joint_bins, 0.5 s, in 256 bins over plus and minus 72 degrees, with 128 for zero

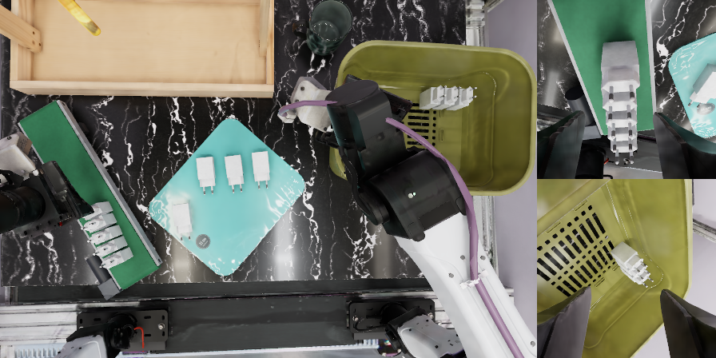R joints 26 106 100 -53 26 -49, 430 -200 231, 62 -18 -77, 70 -32 64, 56. L joints 9 91 78 -71 1 -13, 267 341 156, 12 1 -99, 38 -93 4, 56. Camera 313 0 741, 1 -4 -100, -2 -100 4

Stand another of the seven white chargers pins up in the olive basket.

145 128 123 136 143 152 165 128 128 128 128 128 128 165
